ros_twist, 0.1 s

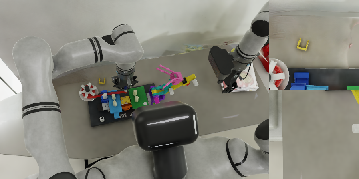R 281 -317 133, 0 -1 -100, 100 2 0, 37. L 358 36 114, 17 1 -98, 2 -100 0, 13. Camera -61 85 870, 47 -9 -88, -20 -98 0

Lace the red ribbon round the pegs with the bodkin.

right_twist: {linear: {x: 0.000, y: 0.000, z: 0.000}, angular: {x: 0.00, y: 0.00, z: 0.00}}
right_gripper: {position: 0.035}
left_twist: {linear: {x: 0.003, y: -0.020, z: 0.001}, angular: {x: 0.00, y: 0.00, z: 0.00}}
left_gripper: {position: 0.000}
